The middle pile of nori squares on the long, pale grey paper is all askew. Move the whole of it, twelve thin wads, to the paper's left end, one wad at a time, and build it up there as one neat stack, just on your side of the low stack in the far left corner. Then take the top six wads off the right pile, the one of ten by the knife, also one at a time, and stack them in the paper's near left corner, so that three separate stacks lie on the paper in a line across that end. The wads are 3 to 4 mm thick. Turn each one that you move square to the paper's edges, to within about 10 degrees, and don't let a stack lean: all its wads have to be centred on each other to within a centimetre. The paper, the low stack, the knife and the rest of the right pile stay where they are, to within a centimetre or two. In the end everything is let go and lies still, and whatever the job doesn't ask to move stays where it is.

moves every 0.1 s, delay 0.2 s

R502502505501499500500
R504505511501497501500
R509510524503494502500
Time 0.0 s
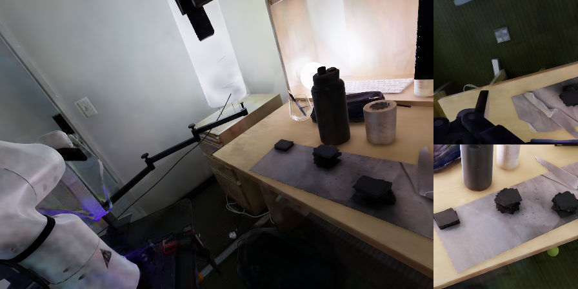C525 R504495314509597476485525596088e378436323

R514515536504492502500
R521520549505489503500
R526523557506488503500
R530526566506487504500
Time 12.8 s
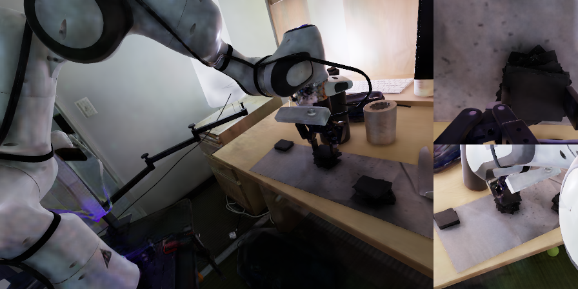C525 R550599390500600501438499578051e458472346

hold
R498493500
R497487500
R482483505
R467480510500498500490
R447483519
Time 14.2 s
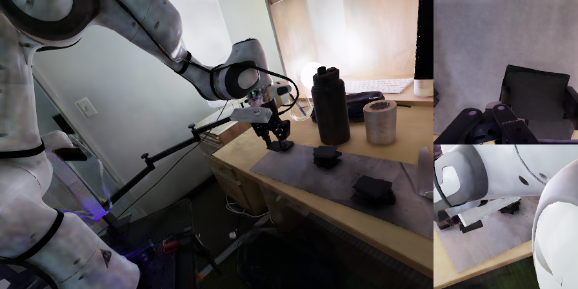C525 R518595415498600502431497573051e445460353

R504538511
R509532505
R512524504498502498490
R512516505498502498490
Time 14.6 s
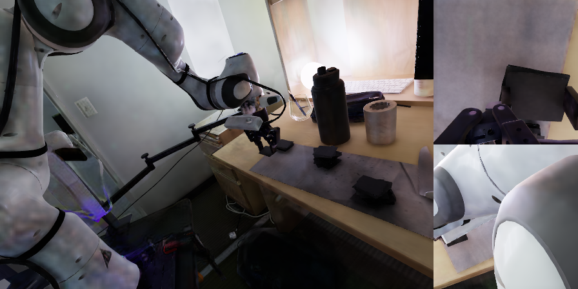C525 R512604422498600502430497571051e446464357

R511511505498502498490
R510507505498502498490
R509505505498502498490
R509504504498502498490
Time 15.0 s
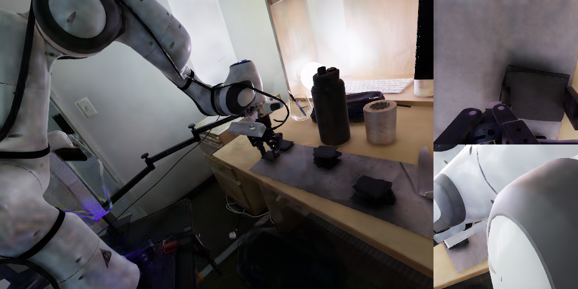C525 R513608422498600502430497571051e448467359

R509503504498502498490
R509504504498502498490
R507504504
R504503503
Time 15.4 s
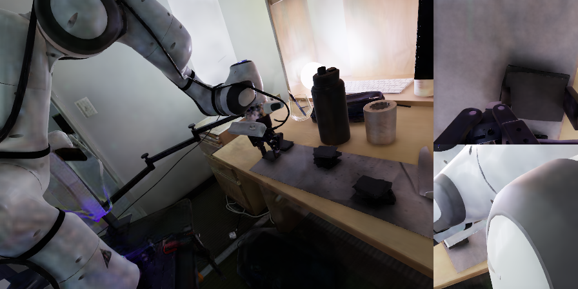C525 R514608422498600502430497572051e448467359

R501502502
hold
R500499498
R499498497
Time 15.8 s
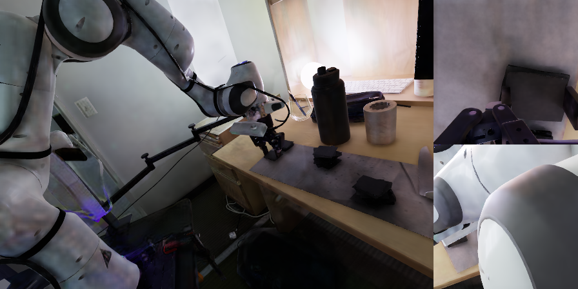C525 R515610423500600501431499573051e449469360

R499498497
R498498498
R498498499
R498498499
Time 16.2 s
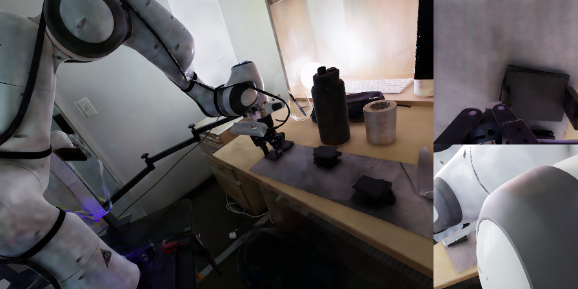C525 R515610423500600500432500573051e449469360

R499498499
R499498500
R499498500
R499498500
R499498500
R499498500
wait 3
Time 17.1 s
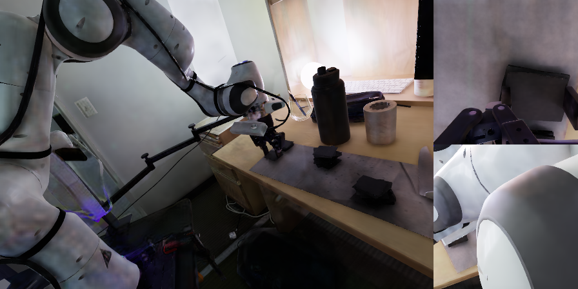C525 R515609423499600500432500573051e449469360

hold
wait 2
R499501499500499500537
R499501499500499500537
R499501499500499500537
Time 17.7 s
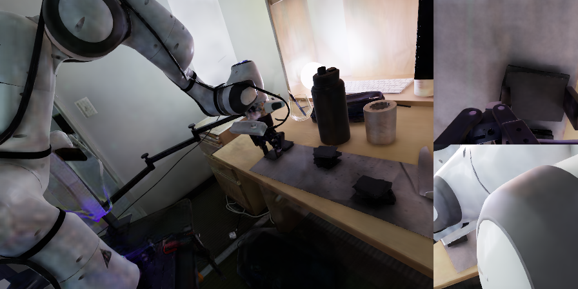C525 R515609423499600500431500573051e449469360

R499500499500499500530
R500500499500499500522
R500500499501500500513
R500493499501500500505
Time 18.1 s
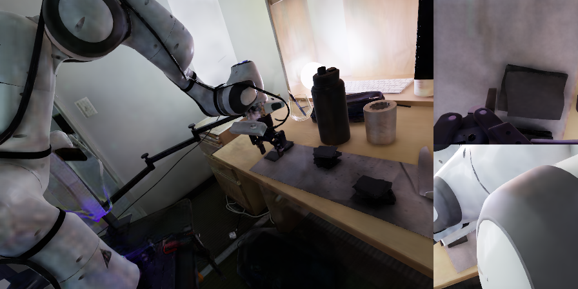C525 R515609423499600500431500573079e449469360

R500486500
R503472496
R504460492
R514458474
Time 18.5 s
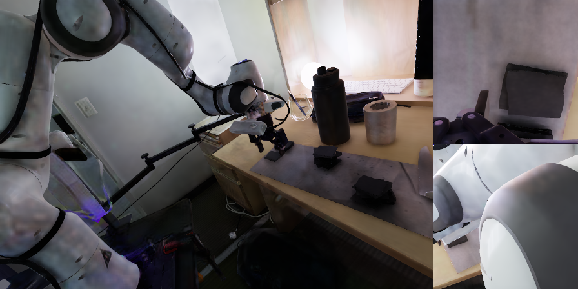C525 R515608423500600500431499573088e448468359

R523460458500499500500
R536473443
R546485435
R553496442
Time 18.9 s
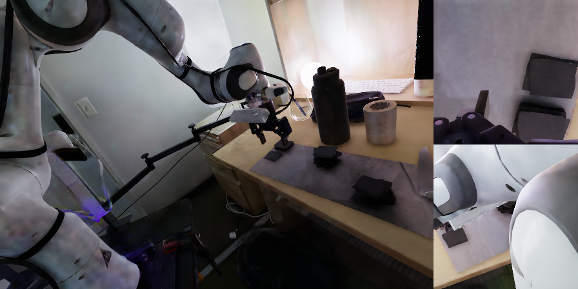C525 R521596415501600499431501572088e446462354

R558502451
R557507468
R556511482502499502500
R546518494502499502500
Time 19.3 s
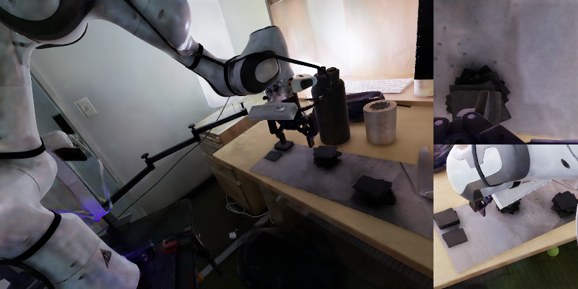C525 R536592394501600499431502572088e449461346

R539523500
R527524505
R519523507
R513519508
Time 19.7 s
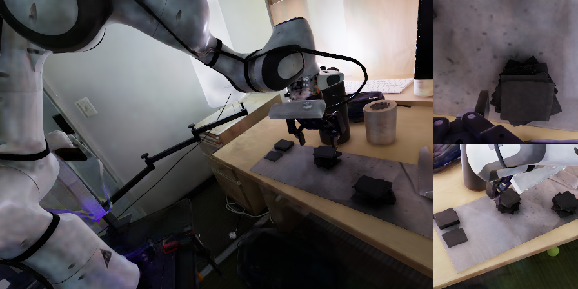C525 R547595388500600499430501571088e455467344

R510514507
R509510507
R509507507
R508506507
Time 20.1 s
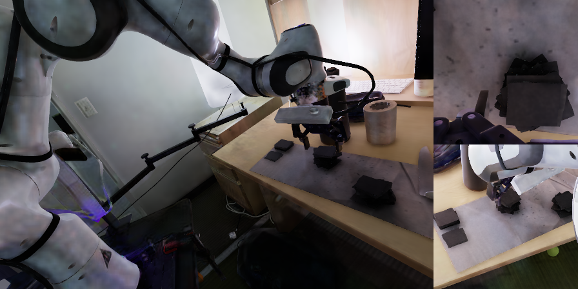C525 R549599388499600499430500571088e457471344

R508506506
R507506506
R506506506
R505505504
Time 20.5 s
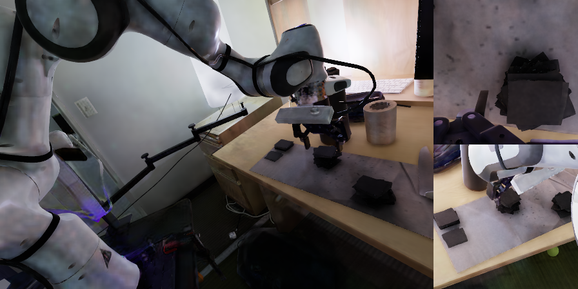C525 R549599389500600500430500571088e458471344

R503503503
hold
hold
R499498499
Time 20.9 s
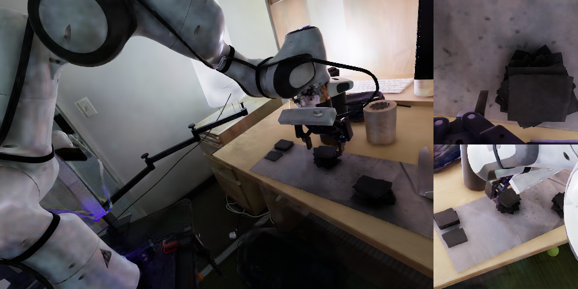C525 R551601390499600501430499571088e459473345

R499498498
R498498498
R498499499
R498498499
R498498499
R498498499
R498498499
R498498499
R498498499
R498499499
R498499499
R498500499
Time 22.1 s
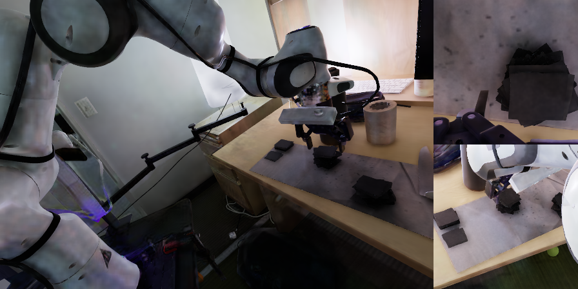C525 R551601390499600500430499571088e459474346

R498500499
hold
hold
hold
hold
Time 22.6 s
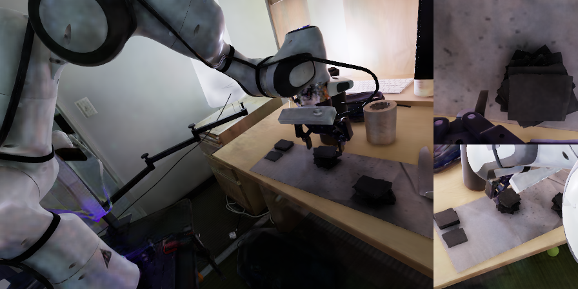C525 R551600390499600500430499571088e459473345

hold
hold
R501500500501500500460
R501500501501500500460
R501500501500500500460
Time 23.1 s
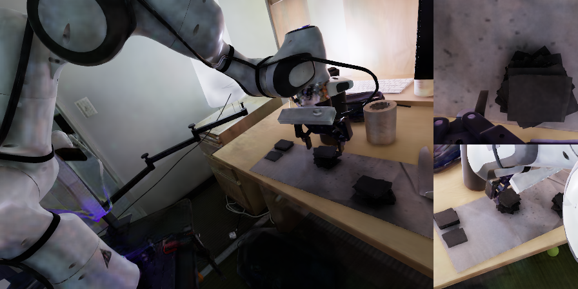C525 R551600390499600500430499571087e459473345

R500500501500500499460
R500500502500500499460
R500500502500500499460
R500501502500500500460
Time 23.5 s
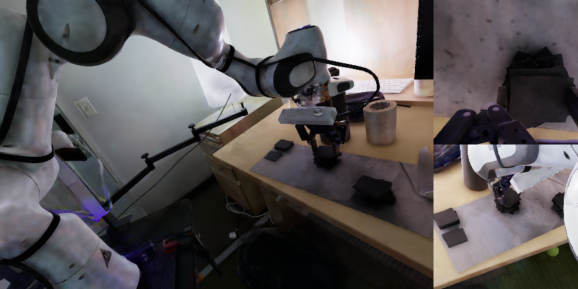C525 R551600390499600500430499571054e459473345

R500502501500500500460
R501502501500500499460
hold
R500495501
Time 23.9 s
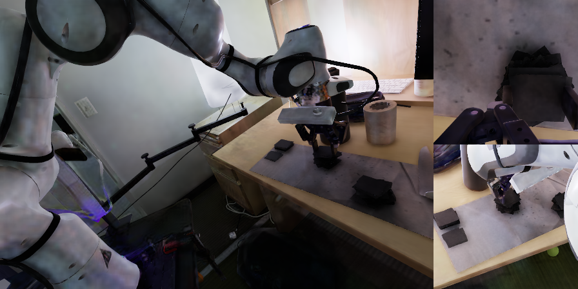C525 R551600390499600500430499571049e459473345

R499489501
R486485507500501500490
R472481512500503500490
R454483521500505500490
R441486528499507500490
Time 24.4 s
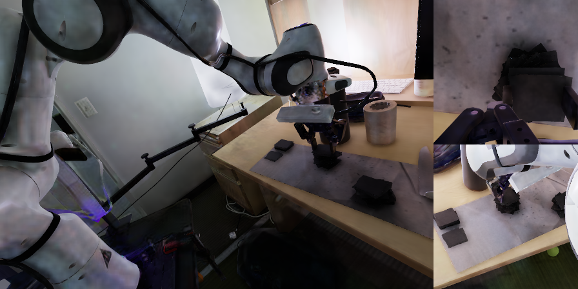C525 R549598391499600501430499571049e457471345

R433490539499507500490
R430493547499508500490
R438498552499508499490
R446503553499508499490
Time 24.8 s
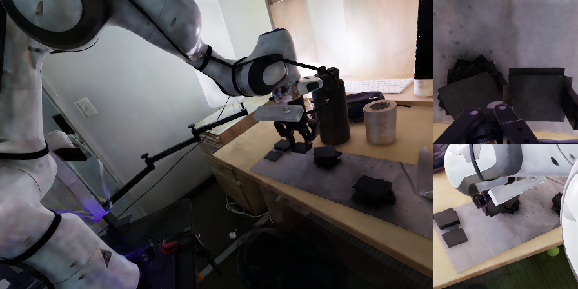C525 R534596402499600501432498573049e451464348

R462513544499508499490
R475522535499508499490
R490527519499507499490
R501531508499507499490
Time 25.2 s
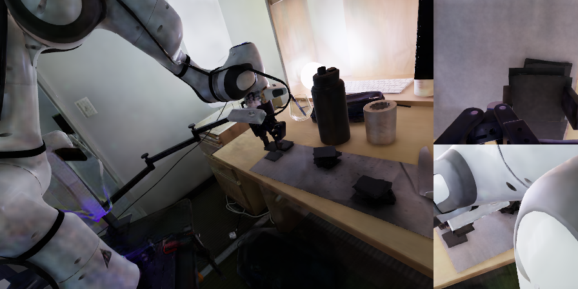C525 R516597419498600501436498577049e445462355

R508529501499505498490
R511524499499504498490
R511517501499503498490
R510511502498502498490
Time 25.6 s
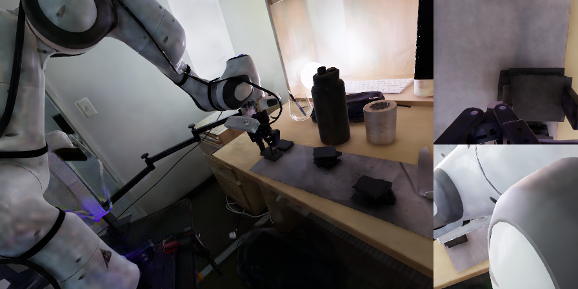C525 R513604422498600502439497579049e446464358

R510506503498502498490
R510504504498502498490
R510503504499502498490
R510503504499502498490
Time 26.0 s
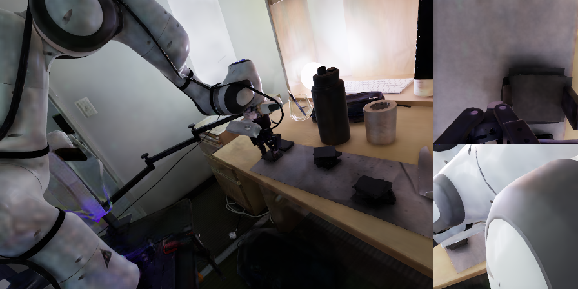C525 R513607421498600502440497580049e447466359

R510504503498502498490
R509504503
R506504503
R503503502
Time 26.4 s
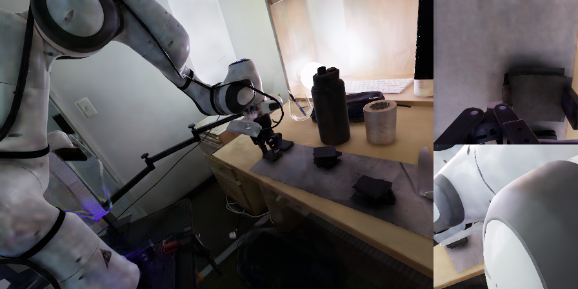C525 R514607421499600501440499580049e447467359

hold
R500499498
R499498497
R498498497
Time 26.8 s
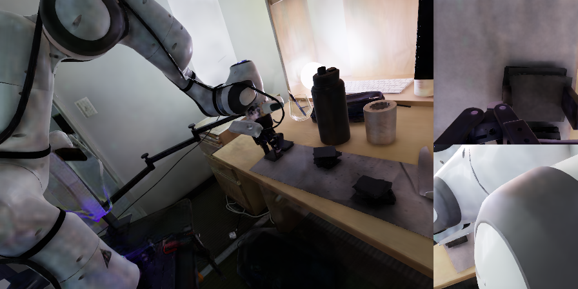C525 R516609423501600501441500581049e448468360

R498498498
R498498498
R498497499
R498497499
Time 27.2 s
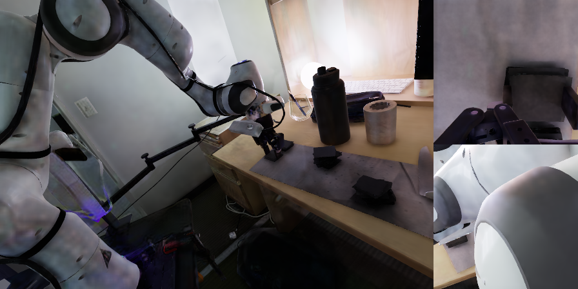C525 R516609422500600500441500581049e448468360

R499497499
R499497499
R499498500
R499498500
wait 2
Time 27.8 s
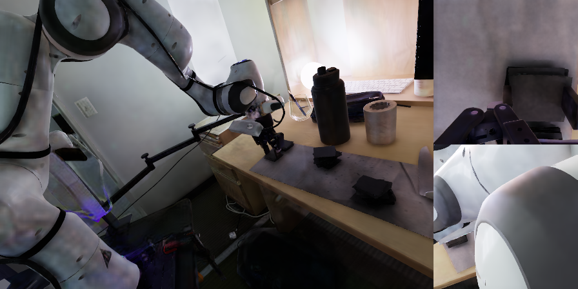C525 R516608422500600500441500581049e448468360

R498500499
R498500499
R498501499
R498501499501500500539
R498500500501500500539
R499500500501500500539
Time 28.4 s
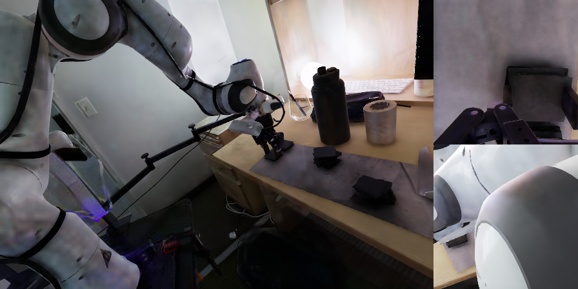C525 R516608422500600500441500581049e448468360

R500499500501500500532
R501500500501500500524
R501500500501500500515
R501494500501500500507
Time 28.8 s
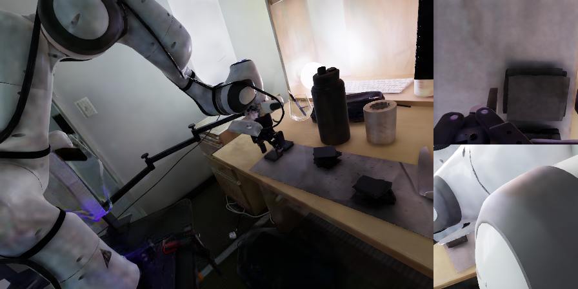C525 R515608422500600500441500581077e448468360

R501488501
R504476498501510500500
R507465494500520500500
R520464479500531501500
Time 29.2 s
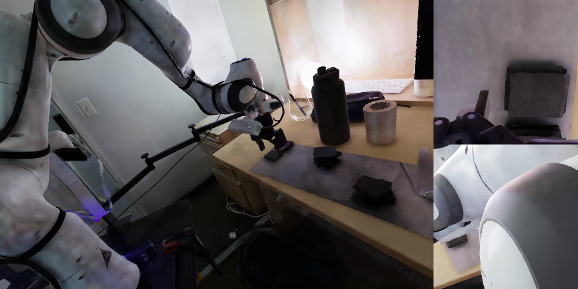C525 R516606422500600501442500581088e447467359

R532467466499537501500
R545478454499541501500
R554489448499542502500
R557498450500543502500
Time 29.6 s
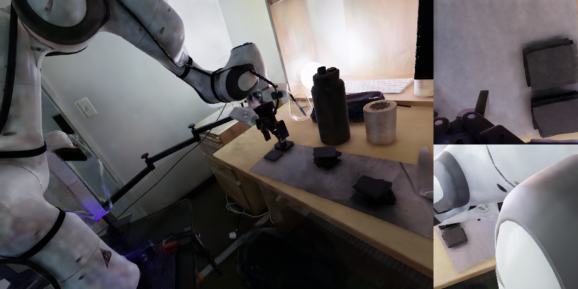C525 R523596416501600501466499594088e445462356

R558504454500542502500
R552510465500540502500
R547515473500538502500
R536520485500532502500
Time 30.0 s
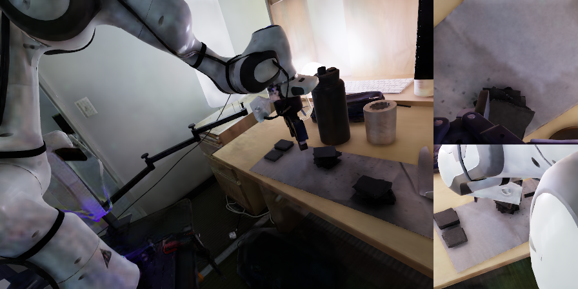C525 R538593397502600501508499600088e448463352

R529523493500527501500
R519522501500518501500
R513521505500511501500
R510517508500506501500
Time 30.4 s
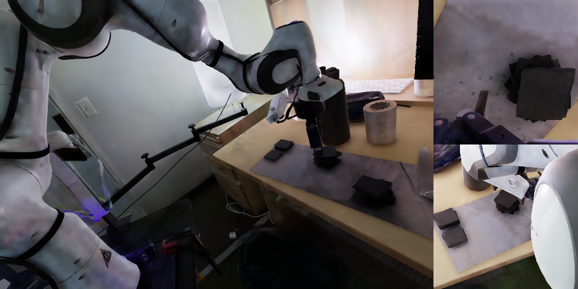C525 R547596389501600500538499592088e452467352

R509513508500503501500
R508510508
R508507507
R507506507
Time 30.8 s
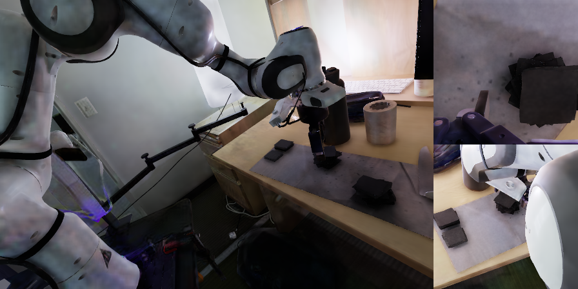C525 R548600388500600500543500590088e454470352

R507506507
R506506507
R505506506
R504505504
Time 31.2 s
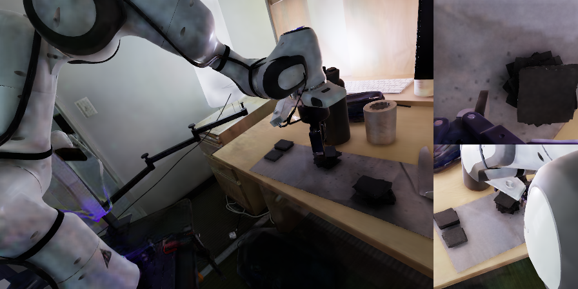C525 R549600389501600501543499590088e454471353

R502503502
hold
hold
R499498499
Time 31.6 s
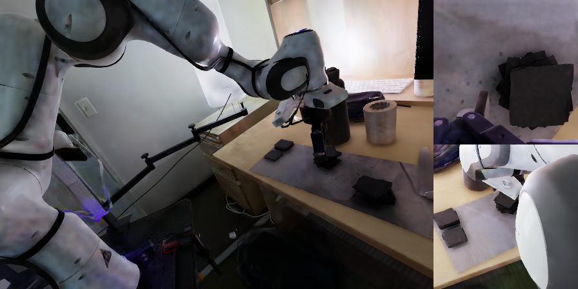C525 R550602391500600500544500590088e455473354

R499498499
R498498499
R498498499
R498498499
R498498499
R498498499
R498498499
R498498499
R498498499
R498499499
R498499499
R498500499
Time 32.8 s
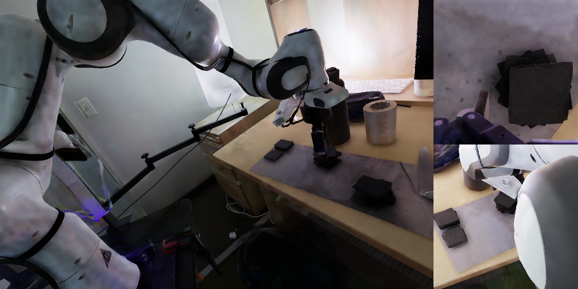C525 R551601390500600500544500590088e455473354

R498500499
hold
hold
hold
hold
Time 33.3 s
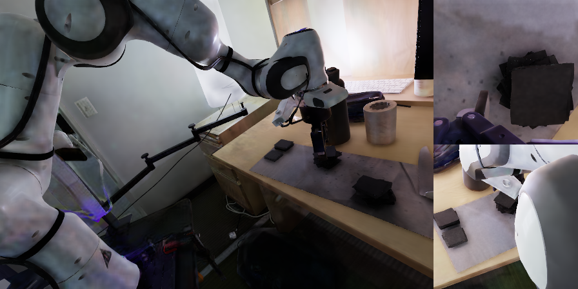C525 R550601390500600500544500590088e455473354

hold
R501501501500498499460
R501501501500496499460
R501501501500496499460
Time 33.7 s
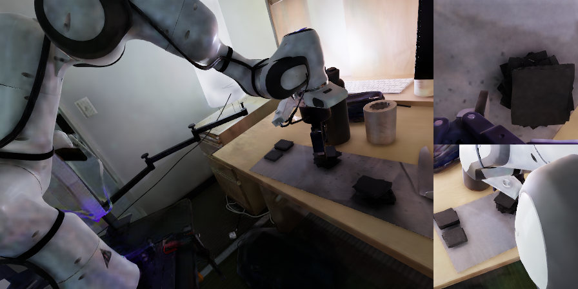C525 R550601390500600500544500590087e455473354

R501500501500496499460
R501500501500497499460
R501500501500497499460
R501501500500497499460
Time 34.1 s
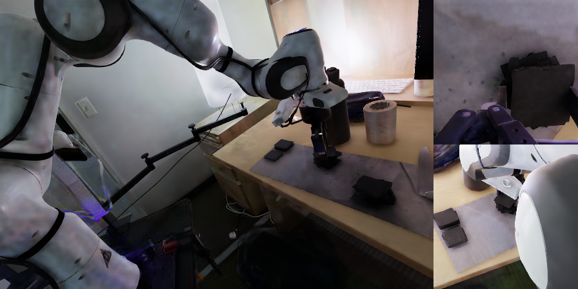C525 R550601390500600500544500590054e455473354

R501501500500498499460
R502501499500499499460
hold
R501495500
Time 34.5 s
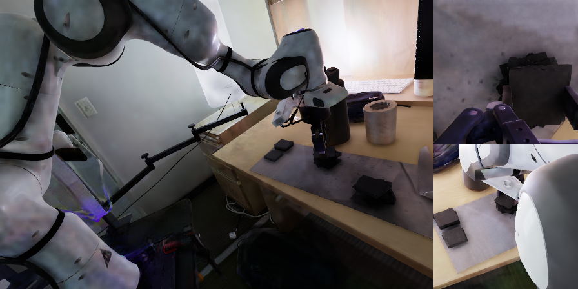C525 R550601390500600500542500591050e455472354

R500489501
R489485509500490500490
R479481518500480501490
R463484530500471501490
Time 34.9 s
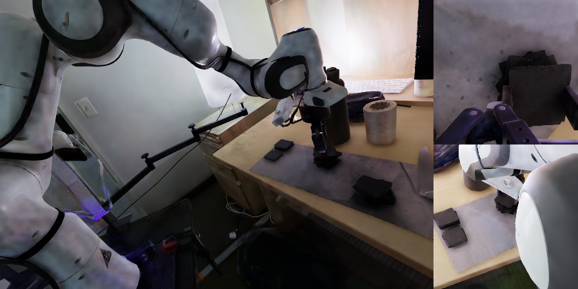C525 R550600391501600500540499592050e454472354

R452487538500466501490
R443492544500463501490
R438495547500462500490
R439500545500462500490
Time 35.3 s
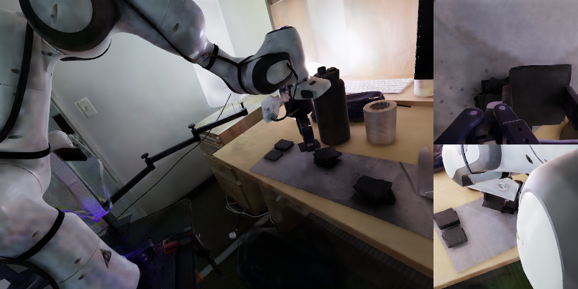C525 R541596401500600501512499599050e451467354

R442504542499462499490
R454512533499463499490
R465519525499465499490
R481523514500471500490
